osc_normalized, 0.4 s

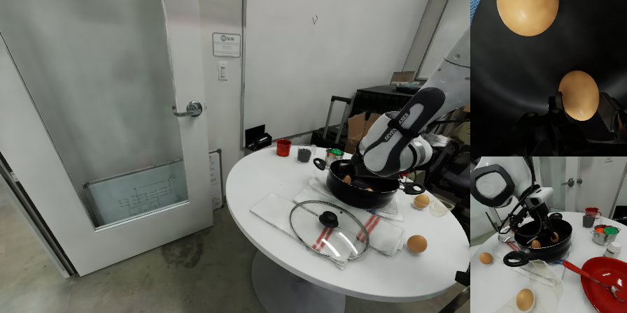R 606 -93 53, 29 -21 -93, 67 74 4, 38. Camera 338 711 516, 72 -52 -46, -58 -81 1

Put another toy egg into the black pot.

[0.000, 0.000, 0.000, 0.000, 0.000, 0.000, 0.87]
